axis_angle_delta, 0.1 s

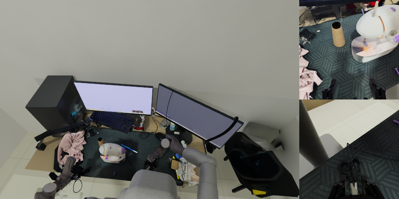R 300 26 15, -59 49 -64, 64 77 0, 33. L 257 445 125, 75 -31 -59, -37 -93 1, 70. Camera -45 16 1168, 68 3 -73, 8 -100 3

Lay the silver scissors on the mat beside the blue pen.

right position: -0.1 0.0 -0.1; rotation: -0.72 -0.64 -0.26 0.1; gripper: 3.0
